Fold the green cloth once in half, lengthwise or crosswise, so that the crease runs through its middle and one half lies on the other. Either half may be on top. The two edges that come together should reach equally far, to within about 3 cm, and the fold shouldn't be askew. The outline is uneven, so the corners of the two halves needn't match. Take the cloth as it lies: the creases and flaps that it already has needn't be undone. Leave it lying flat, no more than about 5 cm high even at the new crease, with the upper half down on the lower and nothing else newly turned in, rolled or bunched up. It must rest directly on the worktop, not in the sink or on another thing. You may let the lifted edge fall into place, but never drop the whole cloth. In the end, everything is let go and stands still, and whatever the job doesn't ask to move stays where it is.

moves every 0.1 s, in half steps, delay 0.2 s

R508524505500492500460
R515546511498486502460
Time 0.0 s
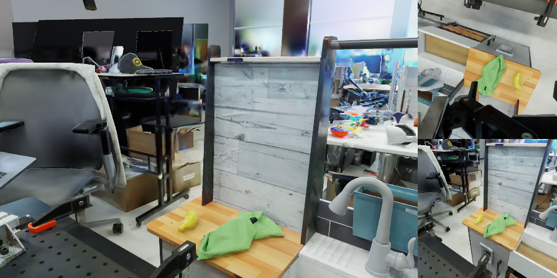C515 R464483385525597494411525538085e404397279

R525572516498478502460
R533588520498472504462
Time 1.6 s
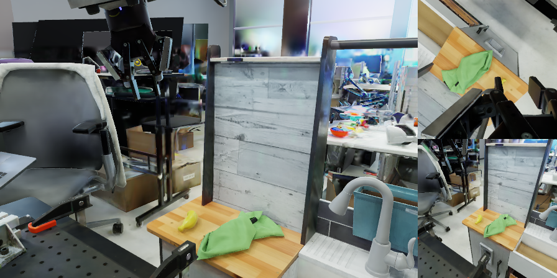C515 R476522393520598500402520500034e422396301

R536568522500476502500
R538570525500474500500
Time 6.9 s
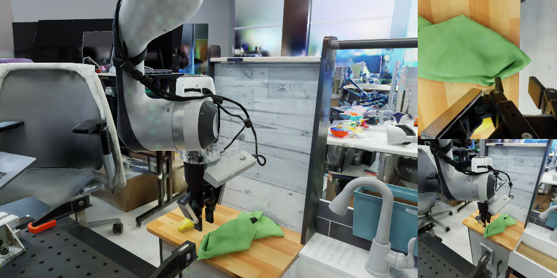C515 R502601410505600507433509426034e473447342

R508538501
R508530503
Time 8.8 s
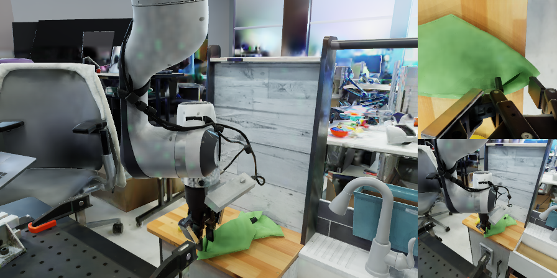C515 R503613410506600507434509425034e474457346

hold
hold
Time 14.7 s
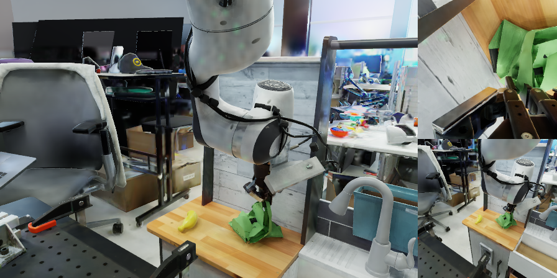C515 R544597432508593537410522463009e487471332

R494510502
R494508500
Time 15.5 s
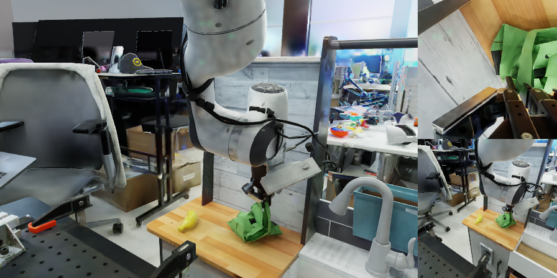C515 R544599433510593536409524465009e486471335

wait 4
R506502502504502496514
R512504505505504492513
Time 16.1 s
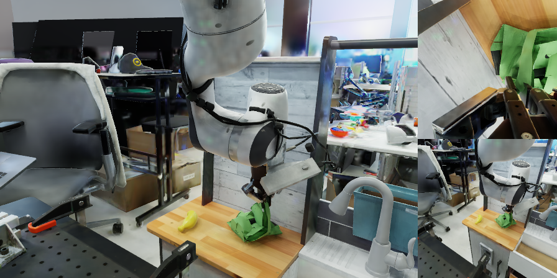C515 R544599433510593536409524465009e486471335

R517500509507504487513
R517500509505504488505
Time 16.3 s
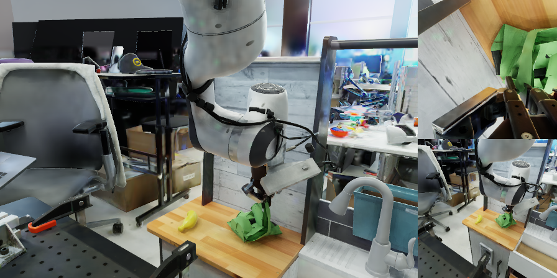C515 R544599434511592537409525466013e486472335

R506484506501502490500
R498466502500500494500
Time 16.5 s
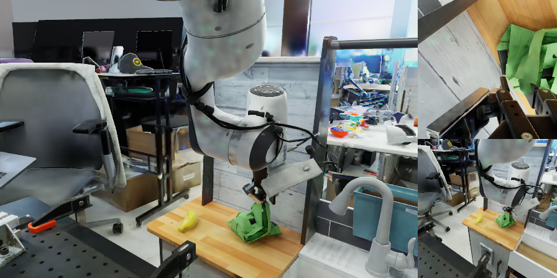C515 R546599434514591539410528468022e486472335

R483438493
R471410484
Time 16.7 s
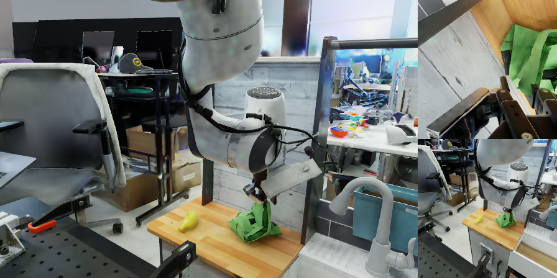C515 R546599435516590540410530469022e485472336

R450384467
R435366452
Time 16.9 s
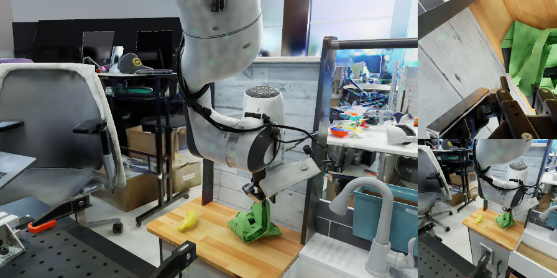C515 R545597435516590540410530469022e485471336

R424370441
R419380433496500496500
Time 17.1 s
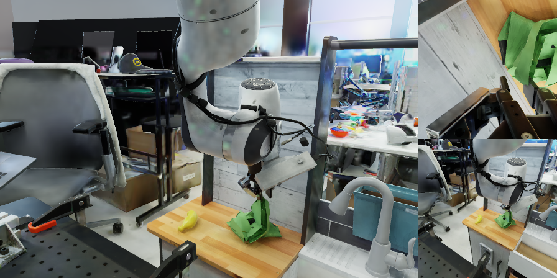C515 R542592435516590541410530469022e484464335

R434406440496500496500
R451428451496500496500
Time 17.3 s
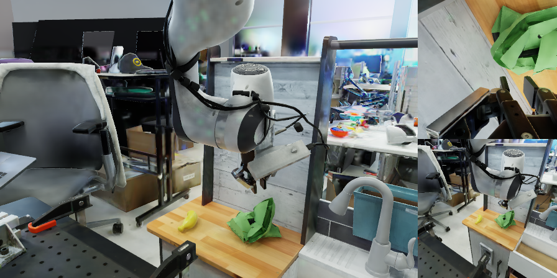C515 R537585432516590541410530469022e483456334

R467444464
R478452473
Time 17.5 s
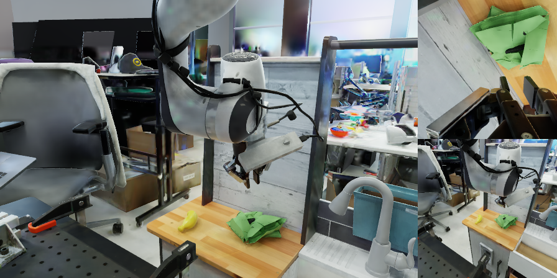C515 R532581429516590540410530469022e481448333

R483456481
R489458489500498494500
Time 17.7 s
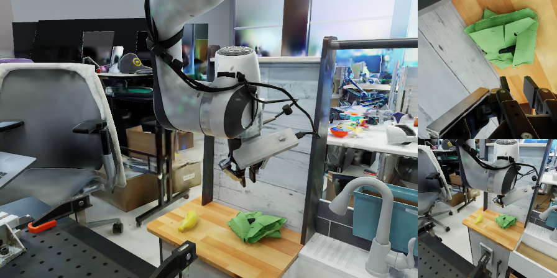C515 R530579426515591540409529469022e480445333

R494460494500498494500
R498462498500498494500
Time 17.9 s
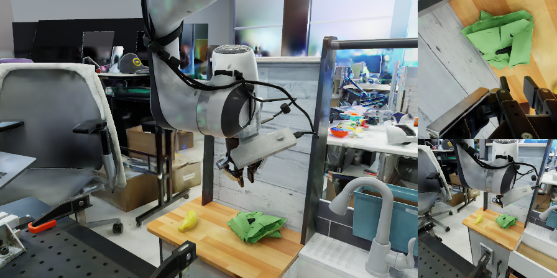C515 R529579425515591539409529469022e479443332

R502462498502498494500
R502464498502500494500
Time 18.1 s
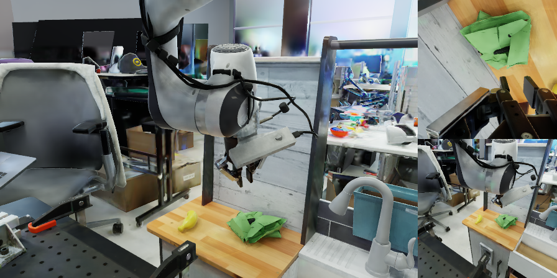C515 R528578425515591539409529469022e479443332

R502464498502500494500
R500468498
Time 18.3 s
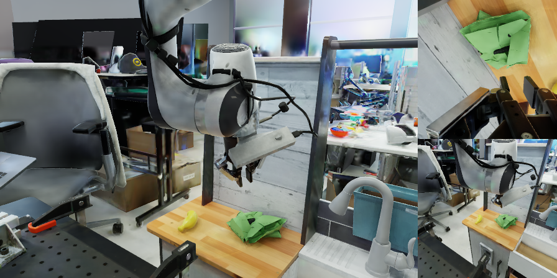C515 R528578425516591539410529469022e479442332

R498476498
R498488498
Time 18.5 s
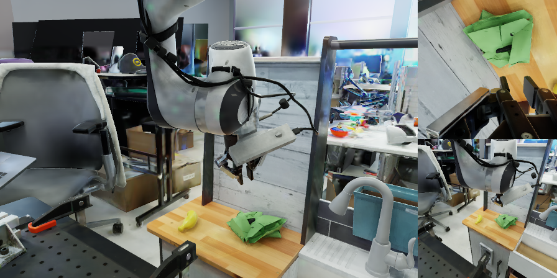C515 R528576425517590540410530469022e478441332

hold
R500506500
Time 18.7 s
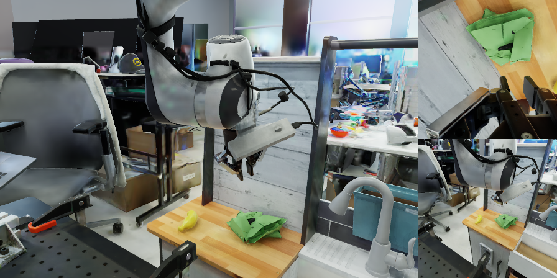C515 R528574425518590540410531469022e477439332

R502506502
R502506504
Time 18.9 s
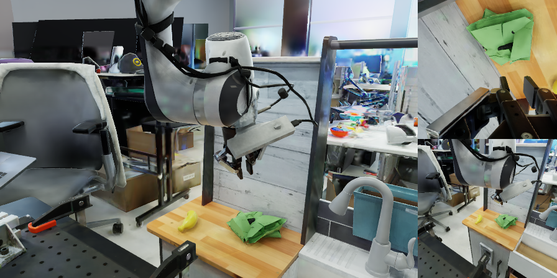C515 R528573424518590540410531469022e476438332

R502504506
R502504506
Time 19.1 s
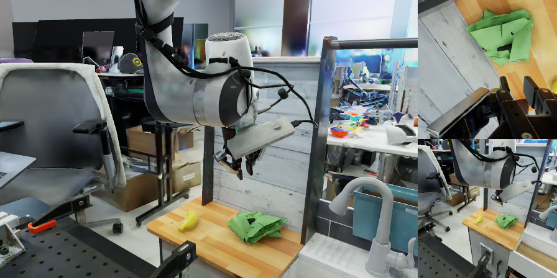C515 R528573424518590539410531469022e476438332

R502504506
R502504506
R502504506
R502504506
R502504506
R504502506
R502500504
hold
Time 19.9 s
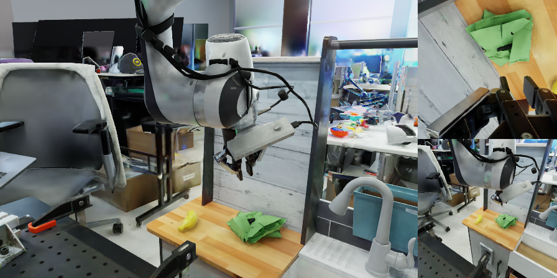C515 R528574424518590540410531469022e477439332

hold
hold
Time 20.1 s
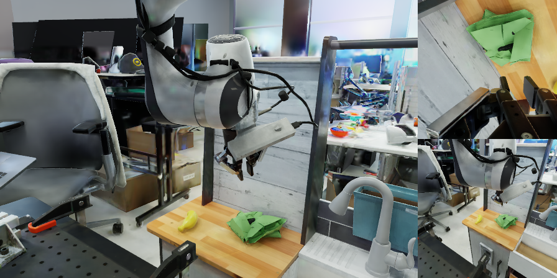C515 R528574424518590540410532469022e477439332

hold
hold
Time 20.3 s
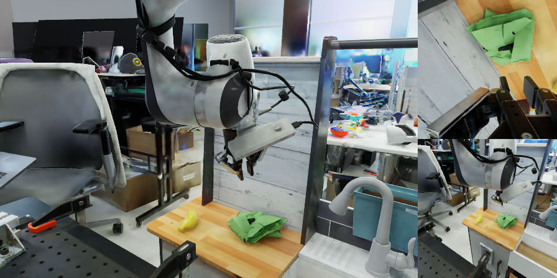C515 R528574424518590540410532469022e477439332

hold
hold
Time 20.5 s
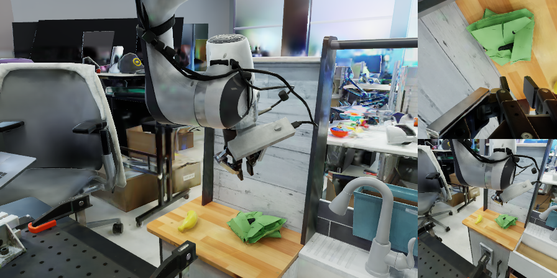C515 R528574425518590540410532469022e477439332

hold
hold
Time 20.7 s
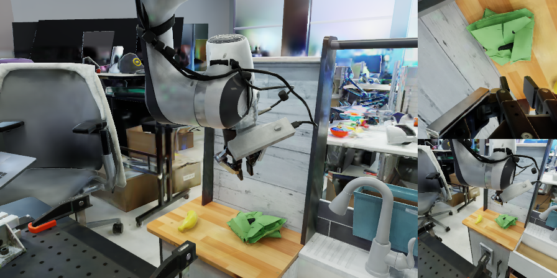C515 R528574425518590540410532469022e477439332

hold
hold
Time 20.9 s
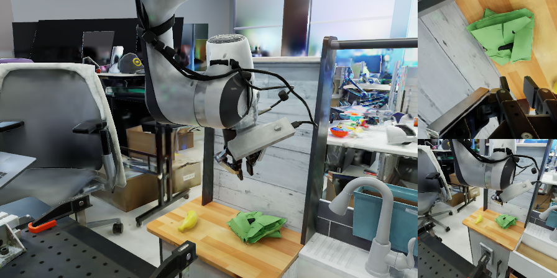C515 R528574425518590540410532469022e477439332

hold
hold
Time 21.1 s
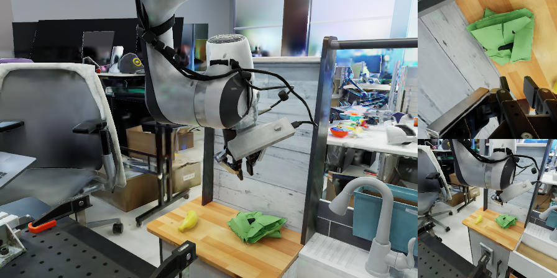C515 R528574425518590540410532469022e477439332

hold
hold
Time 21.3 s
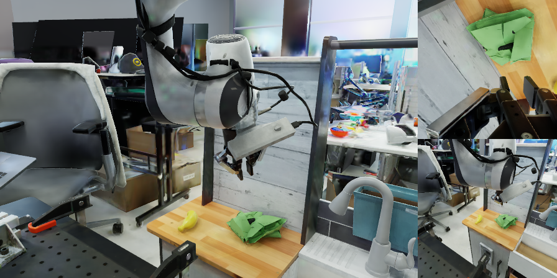C515 R528574425518590540410532469022e477439332

done
